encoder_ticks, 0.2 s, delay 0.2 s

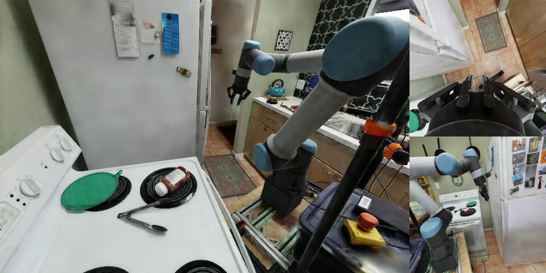R joints -197 -115 122 -112 -90 19, 393 20 299, 24 -7 -97, -58 -81 -9, 27. Camera -249 696 539, 71 -53 -46, -57 -82 5
-195,743,3434,777,1028,2264,27

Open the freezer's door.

-161,760,3485,607,1021,2245,27
